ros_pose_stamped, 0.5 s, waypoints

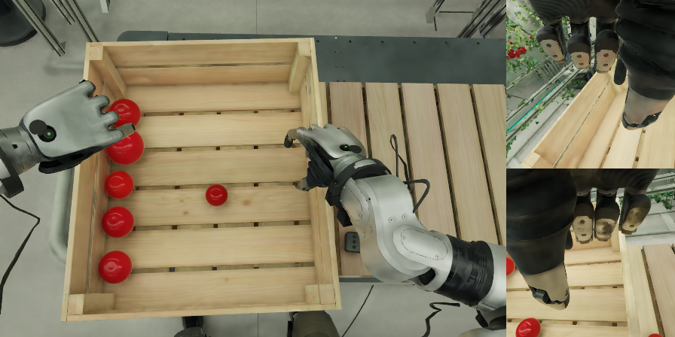R 293 -129 454, -7 29 -95, -100 -4 7, 54, tips -10 -71 137, -13 -144 138, 3 -89 86, 15 -87 85, 32 -94 83. L 344 119 519, 24 -3 -97, 40 -91 13, 41, tips -2 75 135, -2 131 137, 9 87 86, 22 90 85, 38 96 78. Camera 138 -24 986, 29 -7 -95, -15 -99 3
right_pose: {position: {x: 0.2930, y: -0.1295, z: 0.4543}, orientation: {x: -0.708, y: 0.690, z: 0.131, w: 0.080}}
right_gripper: {position: 0.0537}
right_thumb: {thumb_x: -0.0100, thumb_y: -0.0714, thumb_z: 0.1366}
right_index: {index_x: -0.0125, index_y: -0.1435, index_z: 0.1385}
right_middle: {middle_x: 0.0029, middle_y: -0.0886, middle_z: 0.0862}
right_ring: {ring_x: 0.0154, ring_y: -0.0875, ring_z: 0.0852}
right_little: {little_x: 0.0324, little_y: -0.0939, little_z: 0.0831}
left_pose: {position: {x: 0.3443, y: 0.1188, z: 0.5194}, orientation: {x: 0.970, y: 0.210, z: 0.115, w: 0.041}}
left_gripper: {position: 0.0411}
left_thumb: {thumb_x: -0.0020, thumb_y: 0.0747, thumb_z: 0.1349}
left_index: {index_x: -0.0021, index_y: 0.1308, index_z: 0.1371}
left_middle: {middle_x: 0.0086, middle_y: 0.0874, middle_z: 0.0861}
left_ring: {ring_x: 0.0222, ring_y: 0.0902, ring_z: 0.0847}
left_little: {little_x: 0.0375, little_y: 0.0959, little_z: 0.0780}

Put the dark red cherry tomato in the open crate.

right_pose: {position: {x: 0.2704, y: -0.2154, z: 0.4550}, orientation: {x: -0.660, y: 0.720, z: 0.150, w: 0.152}}
right_gripper: {position: 0.0522}
right_thumb: {thumb_x: -0.0098, thumb_y: -0.0720, thumb_z: 0.1365}
right_middle: {middle_x: 0.0029, middle_y: -0.0886, middle_z: 0.0861}
left_pose: {position: {x: 0.3442, y: 0.1186, z: 0.5195}, orientation: {x: 0.970, y: 0.210, z: 0.115, w: 0.041}}
left_gripper: {position: 0.0445}
left_thumb: {thumb_x: -0.0017, thumb_y: 0.0755, thumb_z: 0.1347}
left_index: {index_x: -0.0020, index_y: 0.1304, index_z: 0.1371}
